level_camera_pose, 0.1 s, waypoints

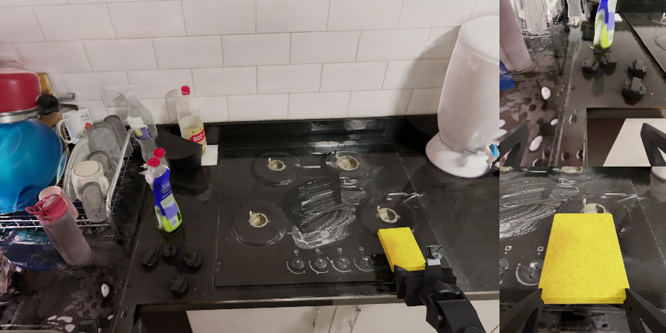R 353 785 463, -5 48 88, 100 0 6, 69. L -301 767 329, -3 34 94, 100 0 3, 99. Camera 854, -2 69 72, 100 3 0
R588696366495548588600500506069 L425692332497534594600500503099

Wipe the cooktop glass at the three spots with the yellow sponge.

R580691368490544589599499511063 L425692332498534594600500502099
